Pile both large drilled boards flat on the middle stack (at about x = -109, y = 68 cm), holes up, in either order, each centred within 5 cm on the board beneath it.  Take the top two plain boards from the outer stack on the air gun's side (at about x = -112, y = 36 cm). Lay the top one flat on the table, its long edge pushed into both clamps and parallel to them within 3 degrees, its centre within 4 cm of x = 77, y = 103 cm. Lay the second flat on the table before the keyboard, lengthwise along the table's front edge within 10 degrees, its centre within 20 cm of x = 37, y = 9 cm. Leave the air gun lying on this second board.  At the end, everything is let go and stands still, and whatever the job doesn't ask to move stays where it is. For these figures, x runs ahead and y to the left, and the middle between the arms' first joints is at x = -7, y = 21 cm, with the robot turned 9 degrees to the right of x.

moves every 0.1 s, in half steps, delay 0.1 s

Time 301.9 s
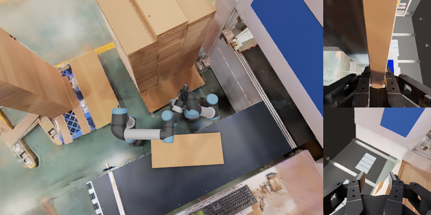C579 R542820356536484592545589498045 L494978259447500415500400500018

R386578710511480526500
R362588709508478527500
R339596699504478528500
R318600686500478526500
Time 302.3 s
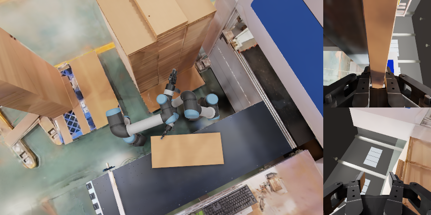C579 R520834394527483595530595509045 L494978259447500415500400500018

R301604670498480525500
R291606647494482524500
R286604623491482522500
R287602599490484520500
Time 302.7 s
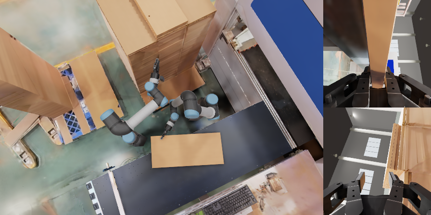C579 R483852424517488598513599510045 L494978259447500415500400500018

R299596576489484515500
R315588555490486513500
R337576536489488511500
R365564522492492510500
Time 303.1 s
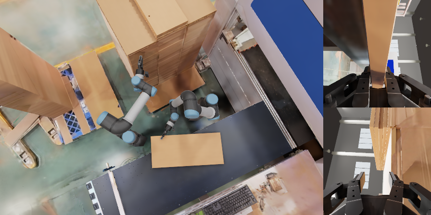C579 R447868438508496600503600504045 L494978259447500415500400500018

R401550513493494506500
R441532506497496503500
R475516503
R493506501
